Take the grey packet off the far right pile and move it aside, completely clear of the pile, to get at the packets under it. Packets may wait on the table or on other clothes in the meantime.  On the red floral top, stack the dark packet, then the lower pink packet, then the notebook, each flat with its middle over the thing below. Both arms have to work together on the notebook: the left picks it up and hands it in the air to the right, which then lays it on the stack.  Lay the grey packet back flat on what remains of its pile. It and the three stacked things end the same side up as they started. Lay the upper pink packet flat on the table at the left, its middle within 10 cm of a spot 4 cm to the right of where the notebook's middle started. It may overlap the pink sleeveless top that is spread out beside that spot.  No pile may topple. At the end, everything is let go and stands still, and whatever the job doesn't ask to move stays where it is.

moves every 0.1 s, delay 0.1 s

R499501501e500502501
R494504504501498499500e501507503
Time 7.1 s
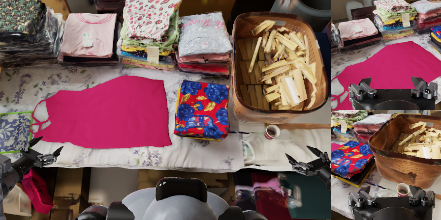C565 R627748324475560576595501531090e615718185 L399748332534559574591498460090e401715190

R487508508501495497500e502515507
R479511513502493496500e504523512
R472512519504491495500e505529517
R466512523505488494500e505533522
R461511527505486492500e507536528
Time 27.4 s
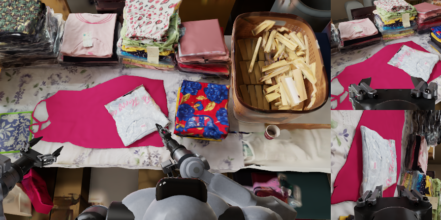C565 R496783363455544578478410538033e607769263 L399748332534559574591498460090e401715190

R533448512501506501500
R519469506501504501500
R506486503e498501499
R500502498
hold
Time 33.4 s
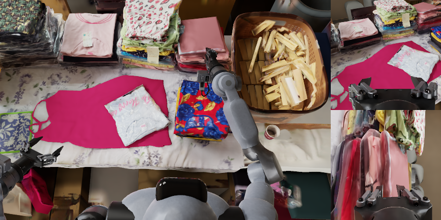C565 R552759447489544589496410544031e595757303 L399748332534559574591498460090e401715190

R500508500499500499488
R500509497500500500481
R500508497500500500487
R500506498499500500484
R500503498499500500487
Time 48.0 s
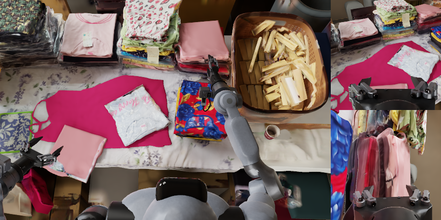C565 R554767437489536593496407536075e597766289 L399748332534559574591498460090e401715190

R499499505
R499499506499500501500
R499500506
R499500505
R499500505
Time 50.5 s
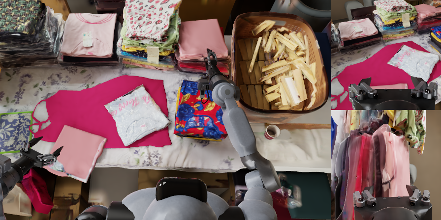C565 R553768447489535593498406535076e594763296 L399748332534559574591498460090e401715190

R501511498
R501513498
R501513498
R500500500500500500500
hold
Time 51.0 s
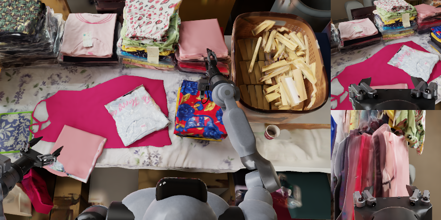C565 R553768447489534593497406534076e594763296 L399748332534559574591498460090e401715190

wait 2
R499502505499500499500
R499503510498500498500
R499506506498500499488
R500508499499500499488
R500509496500500500478
R500508495500500500484
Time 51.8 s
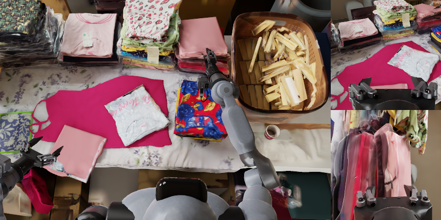C565 R553769449489535593497406535063e593763298 L399748332534559574591498460090e401715190

R500506496499500500460
R500504498499500499460
R500503498499500499460
R500503499500500500460
R500503499500500500460
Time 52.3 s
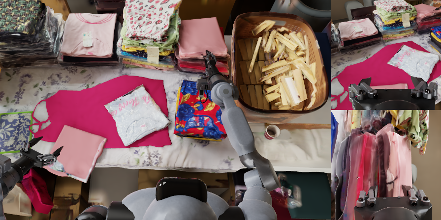C565 R553770448489535593497406535056e593763296 L399748332534559574591498460090e401715190

R500503488
R500502479499501500490
R500502478
R500501482500501500490
R501502485
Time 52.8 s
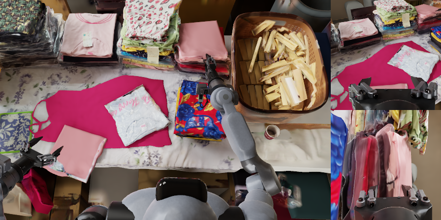C565 R553770442490535593497406535056e595765292 L399748332534559574591498460090e401715190

R500501487499501500490
R501501489
R501501491
R501501493500501500490
R501501494
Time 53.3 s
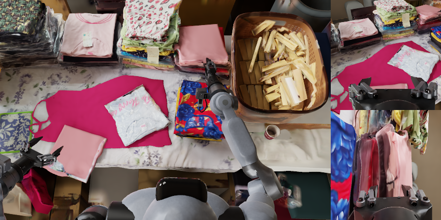C565 R553770437491536593498407536055e596767289 L399748332534559574591498460090e401715190

R500501495
R500499495
R501497495
R501498497
R501498499
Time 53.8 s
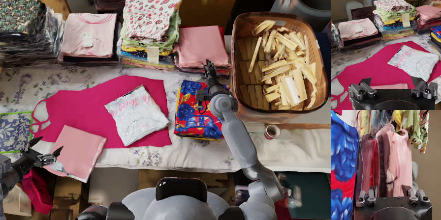C565 R553770434492536593498407536055e597767287 L399748332534559574591498460090e401715190

hold
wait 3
R501499500500500500519
R500499500500500500519
R500499501500500500516
R500499501501500500505
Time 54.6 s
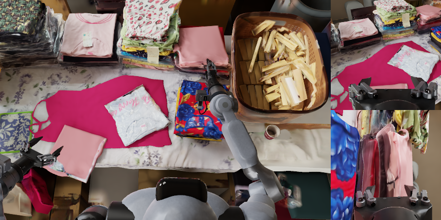C565 R553770434492536593498407536070e597767287 L399748332534559574591498460090e401715190

hold
hold
hold
R499499507502499500500
R499499513503498500500
R499501516503498500500
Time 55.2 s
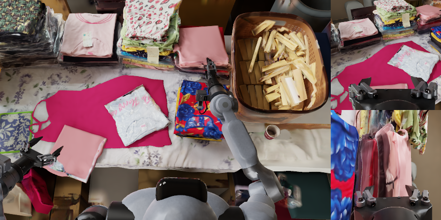C565 R553770436491534593497406534073e597767287 L399748332534559574591498460090e401715190

R498500517504498501500
R498500510502499501460
R500501503500500500460
R500497501500500500460
R499498501500500500460
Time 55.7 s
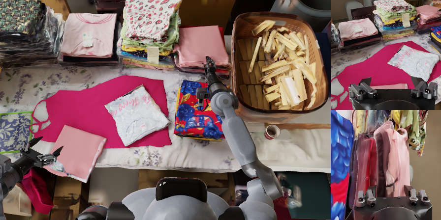C565 R552770440489531594497405531062e596767289 L399748332534559574591498460090e401715190

R499498501500500500460
R499498501501500500460
R499488499507504501490
R498479496512508501490
R494477488513508501490
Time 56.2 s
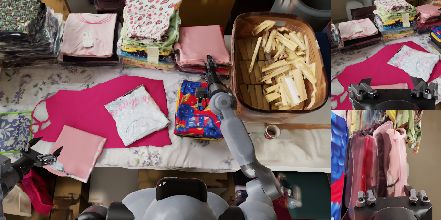C565 R553767440494526596498403526060e595768288 L399748332534559574591498460090e401715190

R494475484513507501460
R494472475511504501460
R493470468509502500460
R493466462508501500460e495512470
R494464460508500500460e492513468
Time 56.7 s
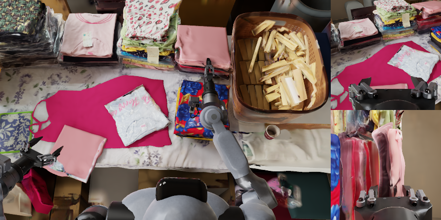C565 R551756429503509600500400509054e592773278 L399748332534559574591498460090e401715190

R493463458507500501490
R494462457506500501490
R492461456505499500490
R491462457504498500490e490508473
R490461456503497500490e484510473
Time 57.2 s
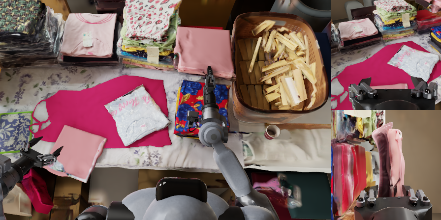C565 R548741408503500600500400501054e592777265 L399748332534559574591498460090e401715190

R492461456502498502490
R493458456502498501490
R490458455502497501490
R493472472502498500490e491504490
R497486489e489504493
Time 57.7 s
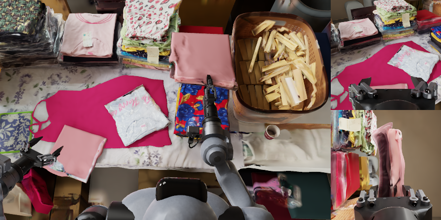C565 R544725388499500600500400500054e589779257 L399748332534559574591498460090e401715190

R501498498
R502497499
R501496499
R501496499
R501496499
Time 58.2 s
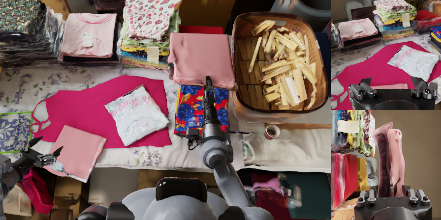C565 R543724387499499600500400499054e587780256 L399748332534559574591498460090e401715190

R501497500
hold
hold
hold
R499501499e502499497
R499508498501498499490e508498491
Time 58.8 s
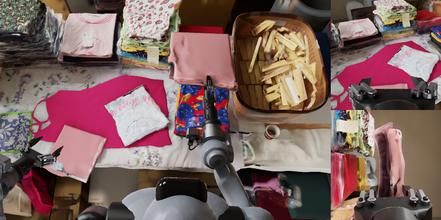C565 R544723387499499600501400499054e588779255 L399748332534559574591498460090e401715190

R497518496500497498490e516496481
R498531494499496497490e522493474
R498537491499495498490e527489467
R498545487498494498490e531484463
R501547483499494498490e533480462
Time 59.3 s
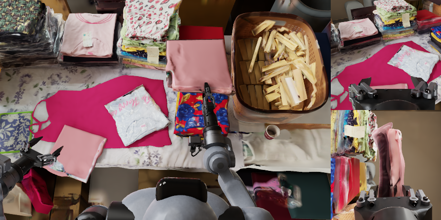C565 R542733383491497600499400496054e597775244 L399748332534559574591498460090e401715190

R503548479499494498490e534475462
R505548476498494499490e533472465
R506544474497495500490e531470469
R509539474497496501490e528470474
R509534475498497501490e525471478
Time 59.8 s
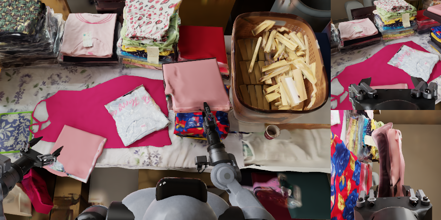C565 R543752372481497598500400497054e612763228 L399748332534559574591498460090e401715190

R509529478498498500490e520475484
R507522483498498500490e515480489
R505515489e509488493
R503508495e504495497
R502504499
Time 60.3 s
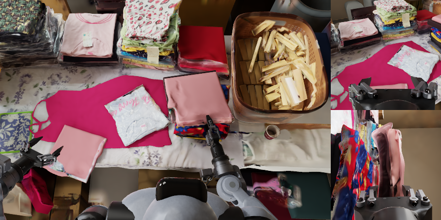C565 R546762363478498597501400498054e620753221 L399748332534559574591498460090e401715190

R501503500
R501503500
R501503500
hold
hold
hold
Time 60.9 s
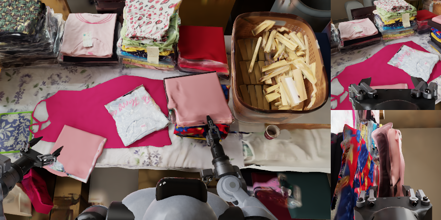C565 R547762363478498597501400499054e621752220 L399748332534559574591498460090e401715190

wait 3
R507504499
R514507499499499501490
R519510499498498500490
R519509500e505489490
R517511500498499499490e502492492
R515513500497500499490
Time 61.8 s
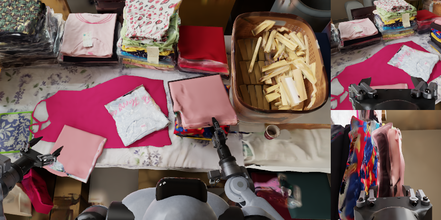C565 R553766363475500597501400501054e624748218 L399748332534559574591498460090e401715190

R511513501496500498490
R508514502494500498490
R504509502496500499514
R501502501499500500513
R500502500499500500511
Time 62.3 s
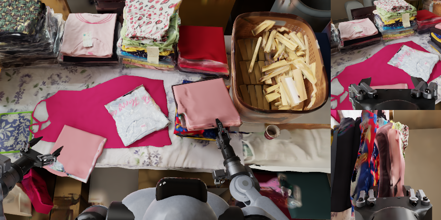C565 R557771363475507597499400507059e626745218 L399748332534559574591498460090e401715190

R500502500
R500502500
hold
hold
R500502502494500499500
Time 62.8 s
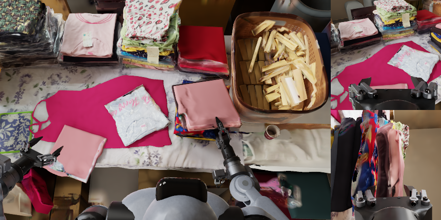C565 R558772363475507597499400507066e626745218 L399748332534559574591498460090e401715190

R499504504489500497500
R498502506487500496500
R497501506487499496500
R497499506487499496506
R498498506488500496506
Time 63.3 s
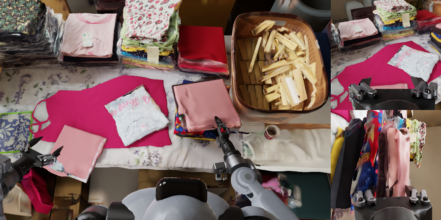C565 R557775366476529593494404529066e630743224 L399748332534559574591498460090e401715190

R500497495494500498506e500501502
R502498484e499493482
R505501477
R506500477
R503483484506497502495
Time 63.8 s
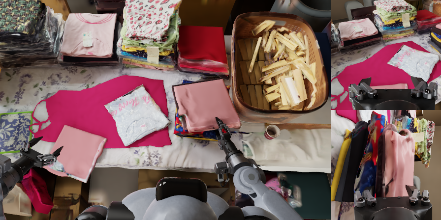C565 R559774361477537590492407536073e631740222 L399748332534559574591498460090e401715190

R500468491511493504495e500479473
R502462495513493505491e497482474
R504462496514494505494
R495465499512494504492
R488469502508494503494
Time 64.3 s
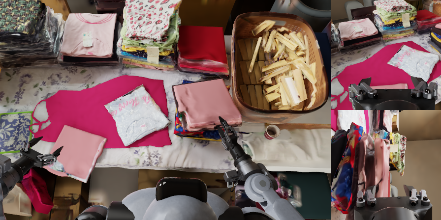C565 R558756357464515592496401514064e632731213 L399748332534559574591498460090e401715190

R472470507505493502494
R459470511502492501500
R452471511501491501495
R452470512501492500500
R452471512501492500495
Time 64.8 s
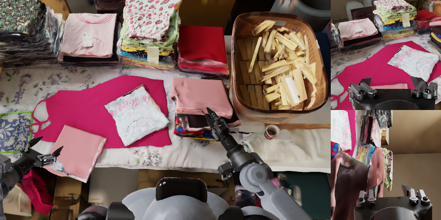C565 R542742361453509588497400508056e634737226 L399748332534559574591498460090e401715190

R451469512502492501500
R453471512501492501495
R453471512501492501500
R454472513501492501495
R454473513500492501500
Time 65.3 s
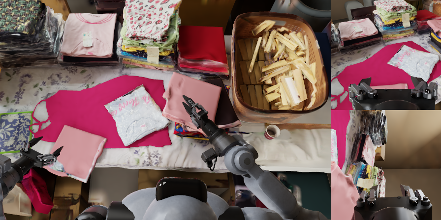C565 R518727367441507580496400506049e627753253 L399748332534559574591498460090e401715190

R454473514500492500495
R453473514500493500500
R472485509500496501500
R490496503
R499504501
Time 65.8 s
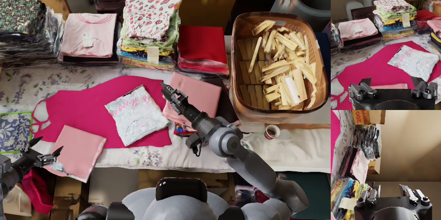C565 R500715373433506574497400505044e614760278 L399748332534559574591498460090e401715190

R499504501
R499504501
R499504500
R499503500
hold
hold
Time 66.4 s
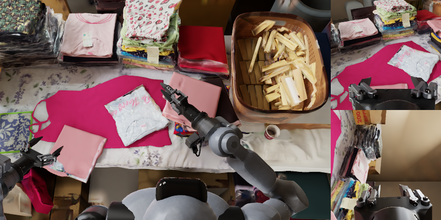C565 R500716373433506574497400506044e614760278 L399748332534559574591498460090e401716190

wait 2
L500501501e500501501
L501505505501501501500e498505503
L503510511503502503500e497511507
L505514518504504504500e495517511
L509517523505505504500e493522515
L513519529507507505500e492525519
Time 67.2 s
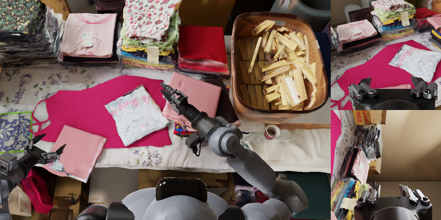C565 R500716373433506574497400506044e614760278 L400753337534557575590504456090e400721193

L519520533508508507500e492527522
L526520538509510509500e491529527
L534518541511512510500e490529531
L540515543512514510500e489528535
L547512543513516511500e489526539
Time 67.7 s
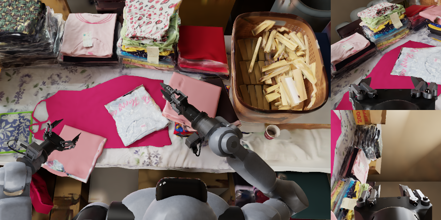C565 R500716373433506574497400506044e614760278 L412762356538550578578527444090e395734206

L553508543514517513500e489524542
L559505540515518514500e489520544
L564502536516520515500e489516546
L567500530516521516500e489512547
L567499524516522517500e489508547
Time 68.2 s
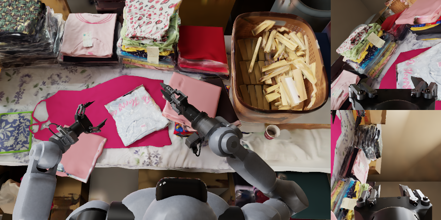C565 R500716373433506574497400506044e614760278 L440765375551541576546561436090e390744227

L566499517516522517500e490503545
L562501511515522517500e490500543
L558504504514522516500e491496540
L551506499514521516500e492494536
L544510494512520515500e493492531
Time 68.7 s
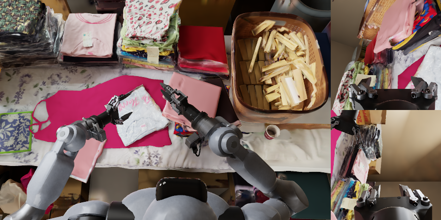C565 R500716373433506574497400506044e614760278 L472765381566539564500585448090e385745248

L537511492510518514500e494491528
L528512492509516513500e494490524
L522512491508514511500e495491519
L515511492506511509500e496492515
L510509493503508507500e497494511
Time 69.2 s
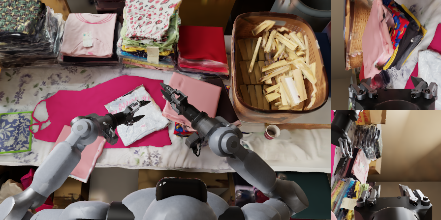C565 R500716373433506574497400506044e614760278 L487771377573545551467589468090e383741260

L505505497502504504500e498496506
L501502499e499498502
hold
hold
hold
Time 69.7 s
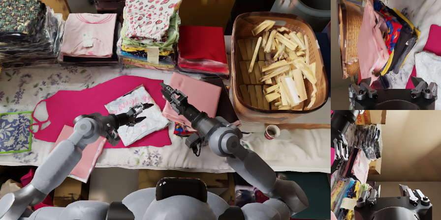C565 R500716373433506574497400506044e614760278 L489773376574548548461588473090e382739263

hold
L504501501500500500460
L508501503500500500460
L510500503500500500460
L509500504500500500460
L510500504500500500460
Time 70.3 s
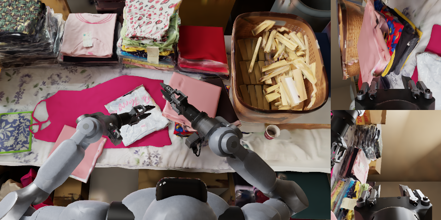C565 R500716373433506574497400506044e614760278 L492773376573548548461588473043e384741264

L510501504500500500464
L510501503500500500479
L509501503500500500494
L510500503
L510500503
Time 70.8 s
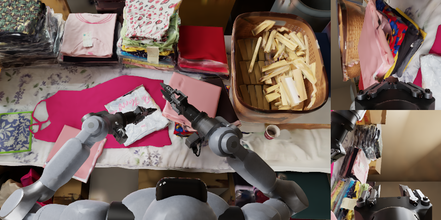C565 R500716373433506574497400506044e614760278 L497773378574548548461588473000e387745267

L512500500
L513500498
L515500495
L515499493
L511499494
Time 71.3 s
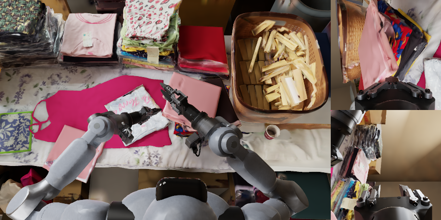C565 R500716373433506574497400506044e614760278 L502773377573548549461588473000e389748269

L511499494
L513500493
L511500494
L512499494
L513500494
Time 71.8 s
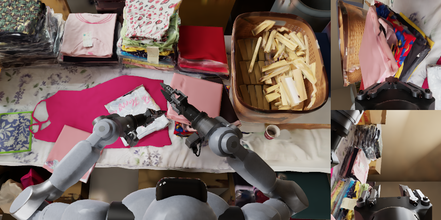C565 R500716373433507574497400506044e614760278 L507773375573548549461588473000e391750269

L512499493
L511499494
L511500494
L512500494
L510500494
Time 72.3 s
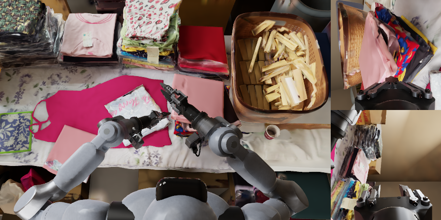C565 R500716373433507574497400506044e614760278 L512773373573548549461588473000e393753270

L510499494
L510499494
L509499495
L508500496
L507500496
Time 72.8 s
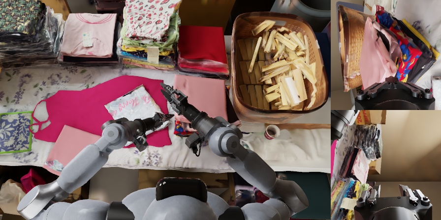C565 R500716373433507574497400506044e614760278 L515773371573548549461588473000e395754270

L507500496
L507499497
L507499497
L506499497
L504500497
